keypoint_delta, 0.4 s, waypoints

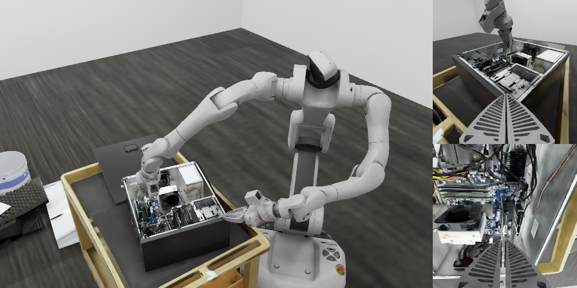R -320 1164 1320, -22 88 42, -92 -4 -39, 7. L 39 1150 1142, -79 50 35, 40 0 92, 0. Base. Head -53 44. Camera 1347, 0 56 83, 100 0 0

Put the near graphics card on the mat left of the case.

R489540506515501508486500496 L500502499501500500501500500 B500500500
